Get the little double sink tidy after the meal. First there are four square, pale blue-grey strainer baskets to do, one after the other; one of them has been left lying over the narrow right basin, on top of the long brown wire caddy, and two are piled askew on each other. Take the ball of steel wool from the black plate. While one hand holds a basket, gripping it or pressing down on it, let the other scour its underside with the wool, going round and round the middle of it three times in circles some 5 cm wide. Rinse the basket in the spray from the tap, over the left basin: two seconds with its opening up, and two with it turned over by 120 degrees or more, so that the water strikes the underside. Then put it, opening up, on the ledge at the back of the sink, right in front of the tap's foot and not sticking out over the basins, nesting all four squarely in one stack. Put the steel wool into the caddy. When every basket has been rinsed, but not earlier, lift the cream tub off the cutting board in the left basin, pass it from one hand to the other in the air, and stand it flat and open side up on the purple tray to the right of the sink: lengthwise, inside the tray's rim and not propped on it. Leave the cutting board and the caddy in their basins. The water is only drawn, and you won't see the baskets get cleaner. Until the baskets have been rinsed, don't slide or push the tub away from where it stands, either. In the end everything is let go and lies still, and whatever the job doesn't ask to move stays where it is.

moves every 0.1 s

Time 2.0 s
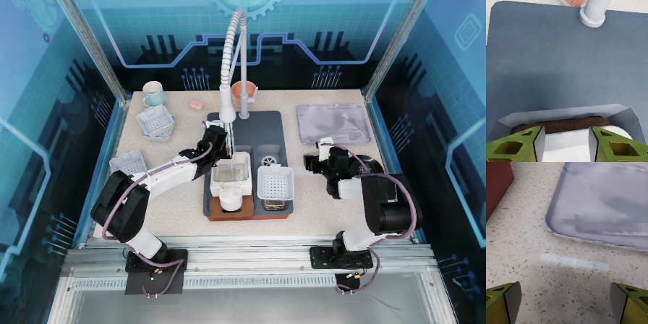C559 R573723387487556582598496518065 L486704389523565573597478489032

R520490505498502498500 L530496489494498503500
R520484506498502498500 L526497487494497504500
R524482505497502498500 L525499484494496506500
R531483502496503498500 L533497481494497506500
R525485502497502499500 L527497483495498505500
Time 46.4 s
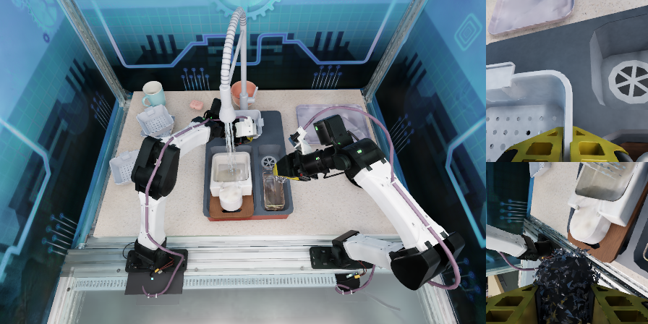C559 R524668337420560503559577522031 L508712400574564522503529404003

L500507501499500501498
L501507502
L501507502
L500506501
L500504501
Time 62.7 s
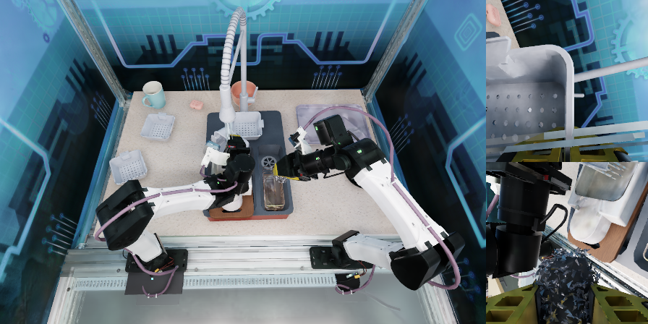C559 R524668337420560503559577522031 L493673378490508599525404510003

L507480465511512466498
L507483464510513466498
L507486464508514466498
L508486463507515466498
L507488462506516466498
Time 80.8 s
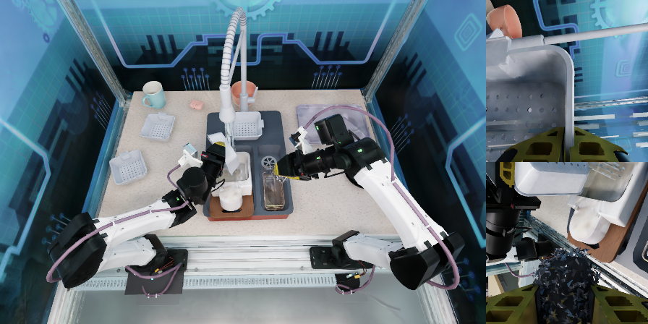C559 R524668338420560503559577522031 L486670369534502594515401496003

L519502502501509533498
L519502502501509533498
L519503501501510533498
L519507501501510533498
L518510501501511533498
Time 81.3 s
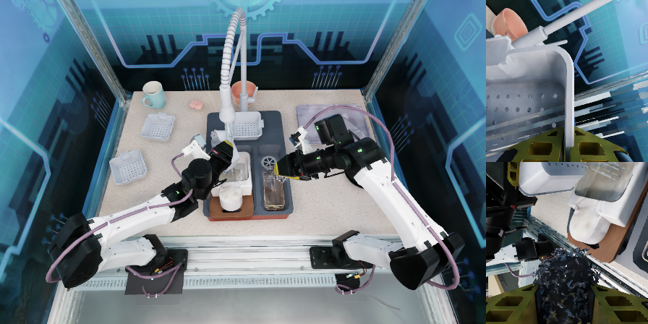C559 R524668338420560503559577522031 L491670369540511591544411492003

L518513501501511533498
L519515501501512534498
L518515500501513533498
L517515499501513533498
L516516498501514532498
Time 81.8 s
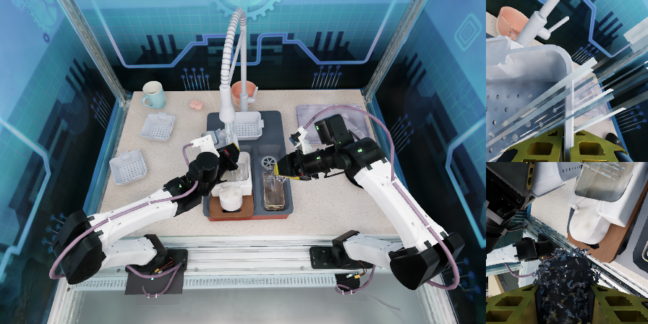C559 R524668338420560503559577522031 L495674368545525586572433482003

L515516498502514532498
L514517496502515532498
L513517495502516531498
L513516494502517530498
L512516494501517530498
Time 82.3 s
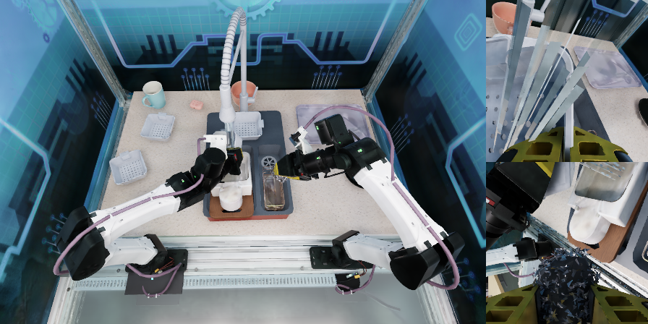C559 R524668338420560503559577522031 L498680367548538579586461467003

L511517494501518530498
L509517493502518529498
L507518492502519529498
L506518492501519529498
L505517493501520528498
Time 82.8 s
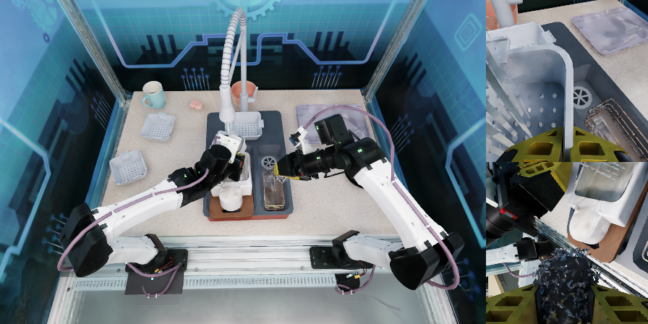C559 R524668338420560503559577522031 L499685364549552570585489449003

L504517493501520528498
L502518492501521527498
L500517492500520526498
L500513495500515520498
L499511496499514518498
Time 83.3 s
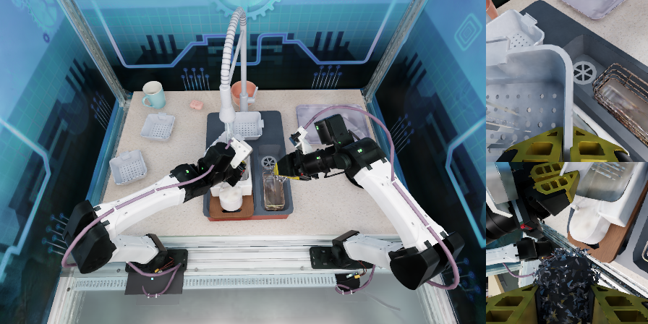C559 R524668338420560503559577522031 L499690360548563561573511432003

L499511496499514517498
L499510497499514517498
L499511496499515517498
L498511496499516517498
L499509497498513514498
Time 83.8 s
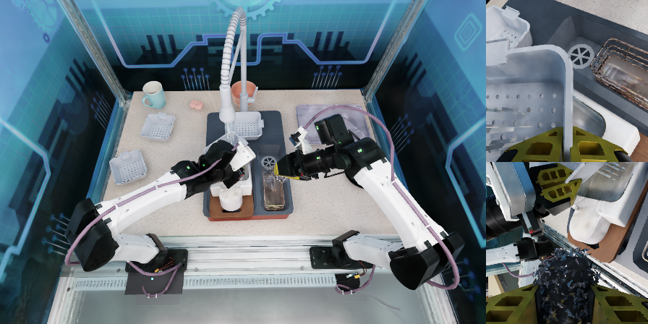C559 R524668338420560503559577522031 L497693359546570555558523422003

L500507498498509511498
L501504499498506508498
L501503499498504505498
L502503500498503504498
L502502501498502503498
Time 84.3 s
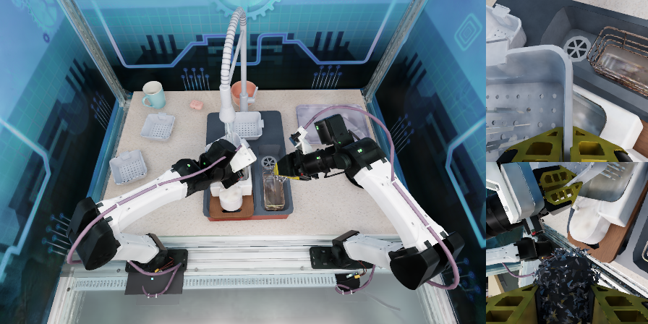C559 R524668338420560503559577522031 L497694358544573552552526419003

L502502501498501503498
hold
hold
hold
hold
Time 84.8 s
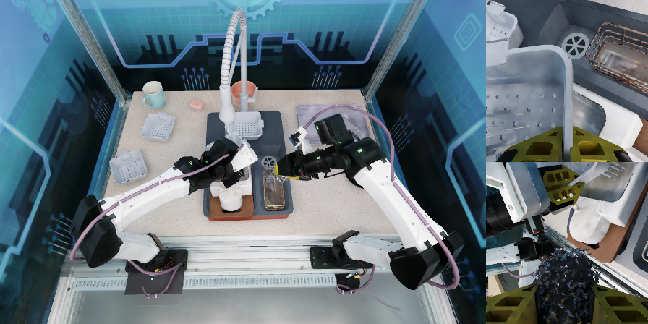C559 R524668338420560503559577522031 L497694358543575550551526418003

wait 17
L500499502501500499498
L500499503501501499498
L499497513505505498498
L499495522509508498498
L498497533514514500498
L499503538517519502498
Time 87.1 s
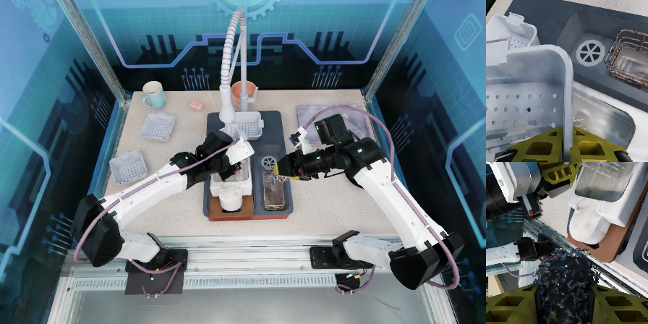C559 R524668338420560503559577522031 L495692367546571554548532418003

L500511539517523505498
L502517537515526507498
L506517532511527506498
L510512529509527504498
L516497529508526499498
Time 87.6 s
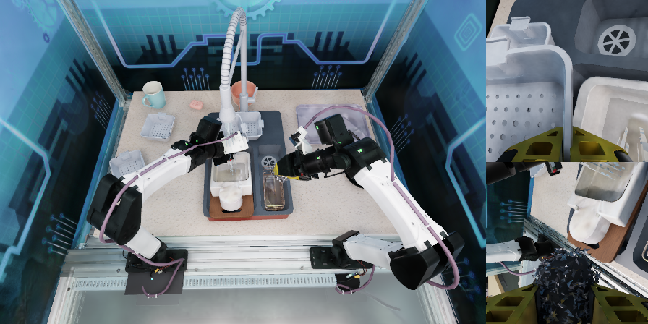C559 R524668338420560503559577522031 L492700383552570549525543413003

L520485529507524495498
L521482526504521494498
L520487522500519494498
L519496515495516496498
L516505508491513498498
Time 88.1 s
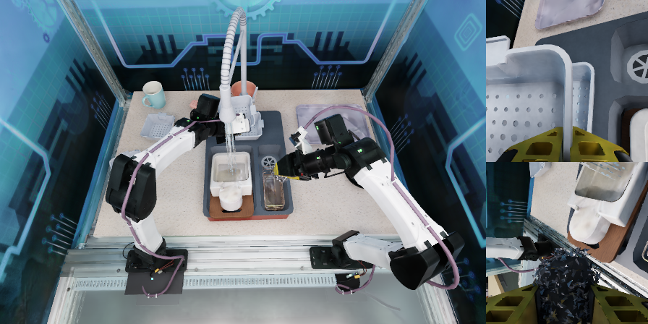C559 R524668338420560503559577522031 L498693398565563543512547413003

L512510500490510500498
L509513496490507501498
L507514495490506502498
L507513496491505502498
L506514496491504502498
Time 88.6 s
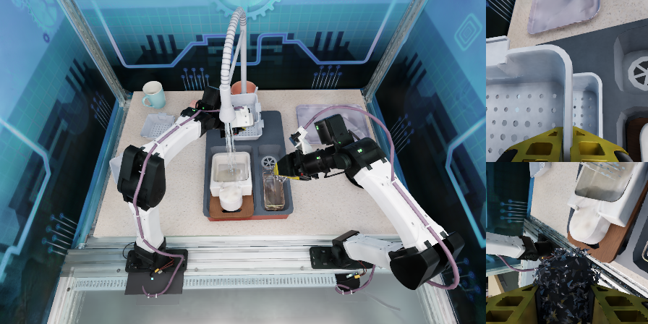C559 R524668338420560503559577522031 L502694402566566536508542409003

L504513493492504502498
L505513493492504502498
L506514493492504502498
L507514494492504502498
L505513492493503502498
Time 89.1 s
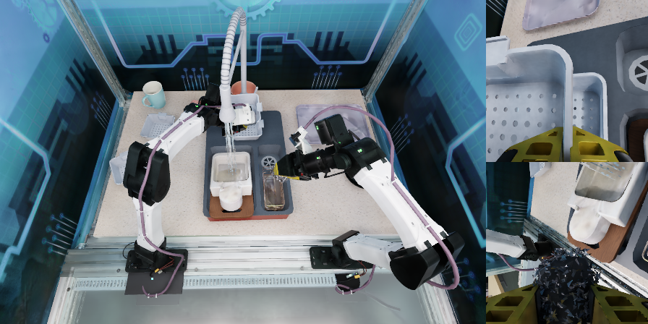C559 R524668338420560503559577522031 L503696404565569533507538408003

L503512491493503501498
L502511491495503501498
L502512491495503501498
L502511492495503501498
L502512492495503501498
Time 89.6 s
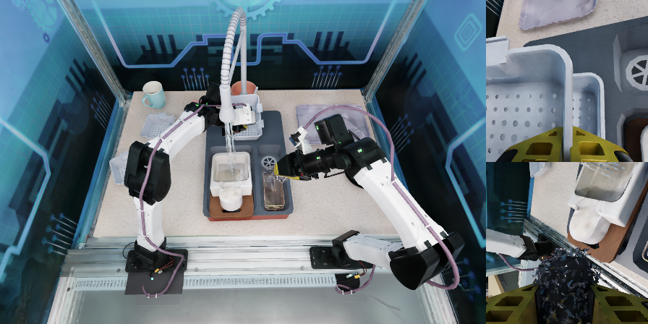C559 R524668338420560503559577522031 L503697403565570531506536407003

L502510492496502501498
L502506494497502500498
L502502495
L502502496
L502501497
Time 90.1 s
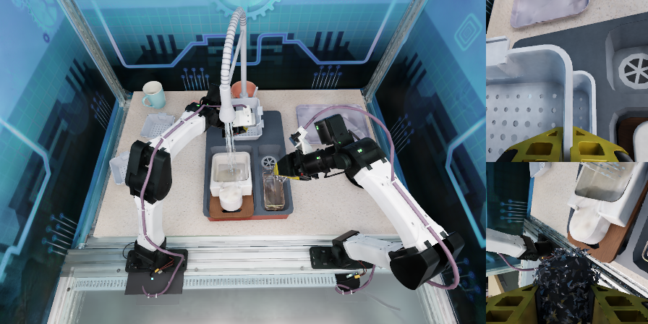C559 R524668338420560503559577522031 L503699402565571528505533406003

L501501498
L501501498
L501501498
hold
hold
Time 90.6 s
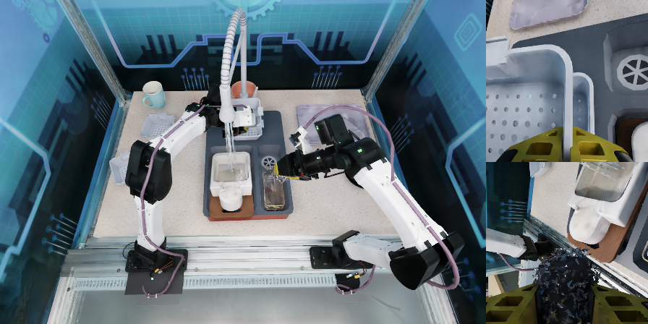C559 R524668338420560503559577522031 L503698402565570528504533406003

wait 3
L499504500
L499507500499500501498
L499513500498500502498
L499517500497500502498
L498518500496499502498
L498517500497499502498
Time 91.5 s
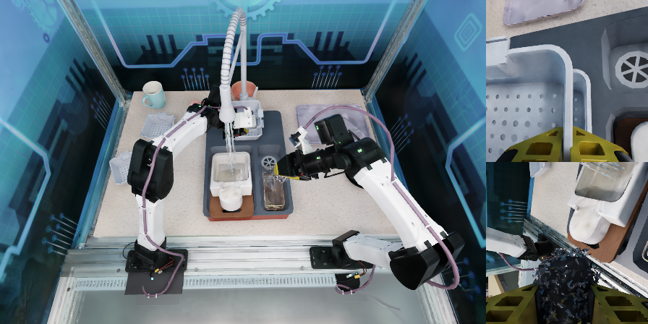C559 R524668338420560503559577522031 L503702402565572526504531405003

L498512500
L498512500498499501498
L498512500497499502498
L498514500497499502498
L498513500497499502498
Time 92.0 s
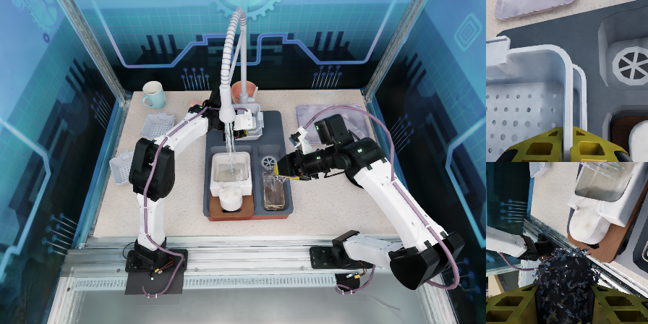C559 R524668338420560503559577522031 L503705401564573524503529404003

L498509500
L498505500
L498504500
L498504500
L498504500
L498503501
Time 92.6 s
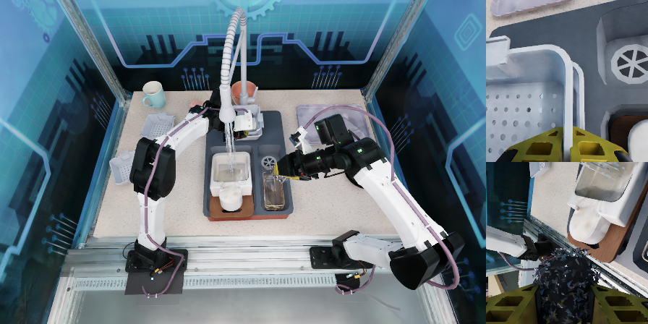C559 R524668338420560503559577522031 L503706401563574523503528404003

L498502501
L499501501
hold
L499499502
L499499502
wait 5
L500499501501500500526
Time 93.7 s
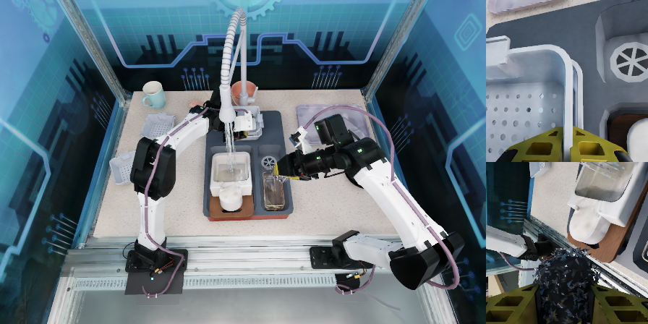C559 R524668338420560503559577522031 L503707401563574523503527404006

L500499501501500499526
L500499501501500499518
hold
hold
hold
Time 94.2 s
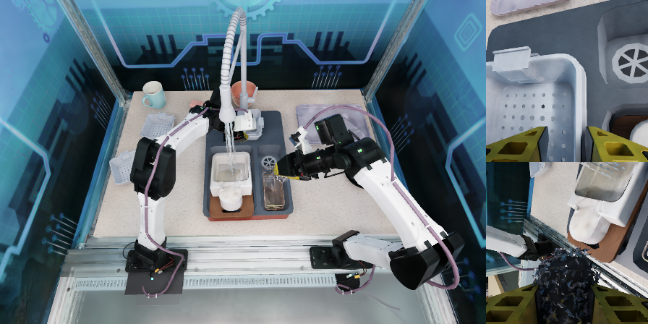C559 R524668338420560503559577522031 L503707401563574524503528404028

hold
L499500499
L499491497502500499500
L500481496504500498500
L494467496506497497500
L489452498508493496500
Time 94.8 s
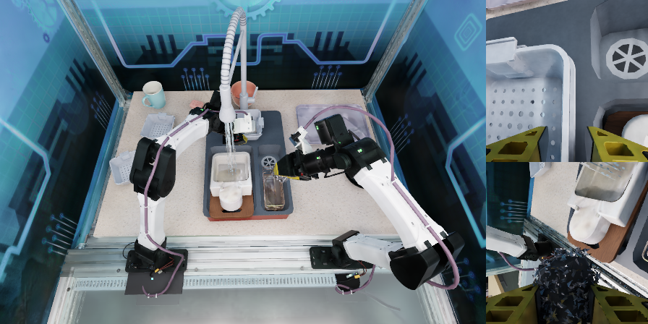C559 R524668338420560503559577522031 L502708399562575523504526404028

L477445503508486496500
L468446509507479496500
L458460514503474497500
L452474517501471498500
L466482514501478499500
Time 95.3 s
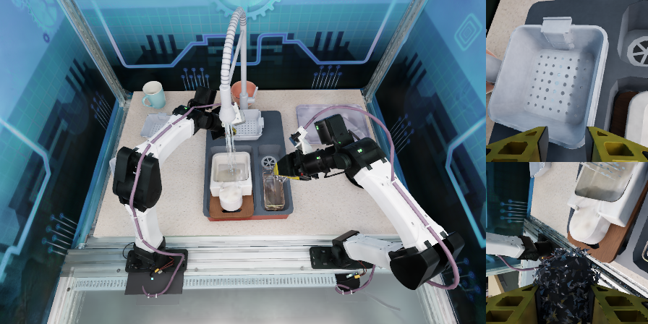C559 R524668338420560503559577522031 L489697401555574538526528408028

L466485513501478499500
L464484514502477498500
L469483511503480498500
L463483514504479498500
L461484515505477498500
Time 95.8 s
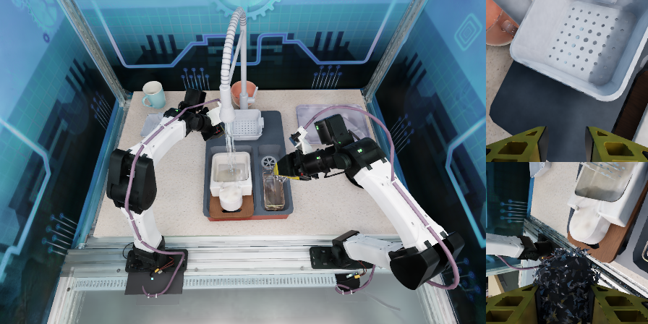C559 R524668338420560503559577522031 L477701404544577546547524415028

L466485513505480498500
L463486513505478498500
L462487514506477498500
L466486512506480498500
L462486513507478499500
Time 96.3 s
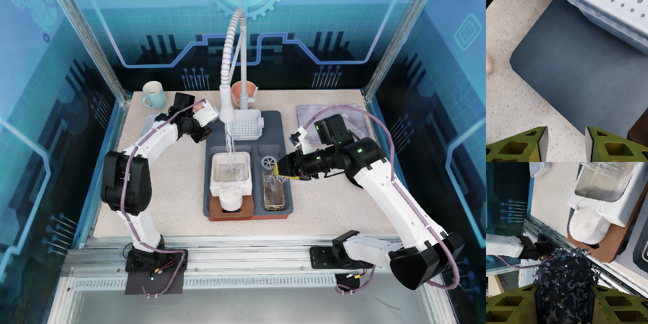C559 R524668338420560503559577522031 L463705406531579552565522428028

L460486514507477499500
L466484512508479499500
L462485512508478499500
L459486511508476499500
L465484510509479499500
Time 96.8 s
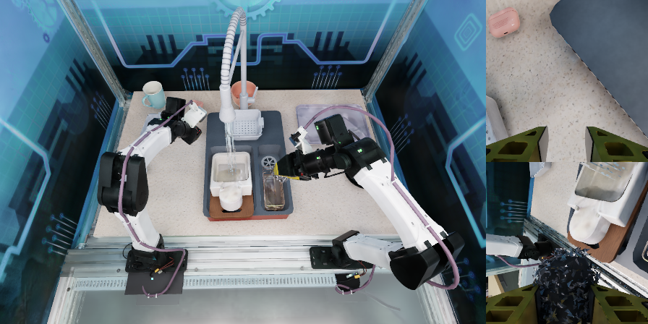C559 R524668338420560503559577522031 L450710407516580557581522445028

L461486511509477499500
L461486510509477499500
L465485510509479499500
L465485509509480500500
L470484509510482500500
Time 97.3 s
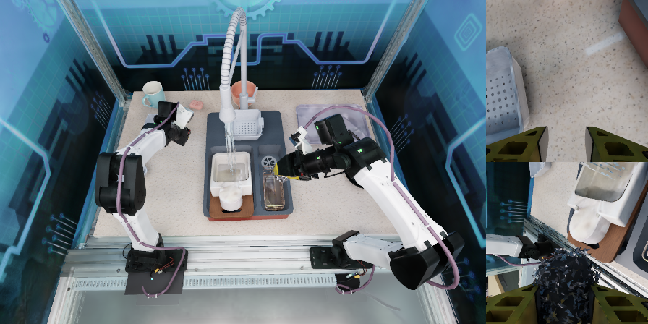C559 R524668338420560503559577522031 L438714408503580560591523465028

L472485508509483500500
L474485507509484500500
L478483508509487500500
L481484507508489501500
L483483507508490501500
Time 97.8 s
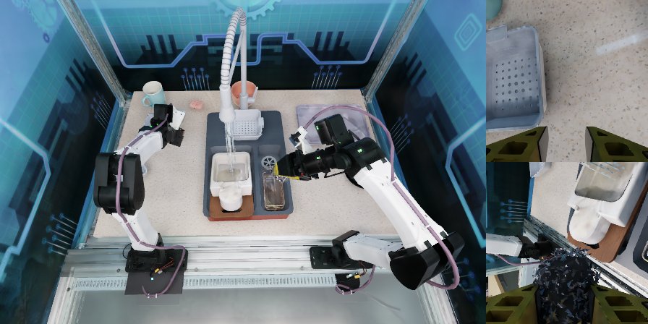C559 R524668338420560503559577522031 L431715408495579561594524477028

L484484506508491501500
L484486505507491501500
L484486505507491501500
L485485506507491501500
L488485506507493500500
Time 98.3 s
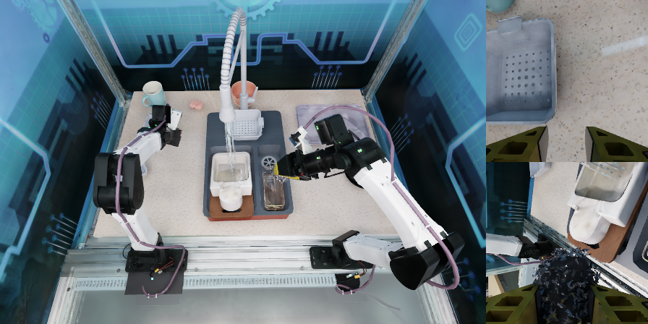C559 R524668338420560503559577522031 L428716408491579561596524483028

L491485506507494500500
L492485506506495501500
L493485506506496501500
L494485506506496501500
L494485506506496501500
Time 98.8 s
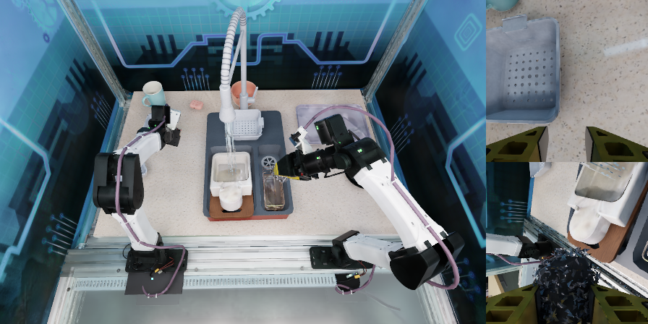C559 R524668338420560503559577522031 L427716408489578562596525486028

L495485505506497501500
L496487504505498500500
L497488503504499500500
L499492501
L500497500
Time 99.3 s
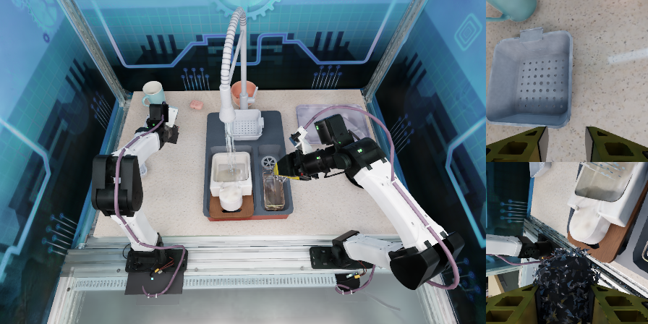C559 R524668338420560503559577522031 L426712410487575565596526490028

hold
L501502499
L501502499
L501502499
L501502499
L501502499
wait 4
L500503504
L500507507
L498515515
L496524524499502500500
